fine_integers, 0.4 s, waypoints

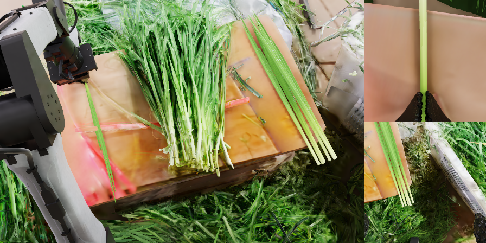R 270 -248 309, 46 2 -89, 3 -100 0, 94. L 434 352 13, 15 7 -99, 37 -93 -1, 6. Camera -7 16 688, 43 12 -89, 5 -99 -10
26965,-24811,30901,-30406,-445,-7405,9400,43352,35165,1344,-30371,-5801,-2550,576

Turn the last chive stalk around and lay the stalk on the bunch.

26964,-24810,30916,-30403,-440,-7413,9400,43401,34860,4976,-30495,-5630,-2565,328
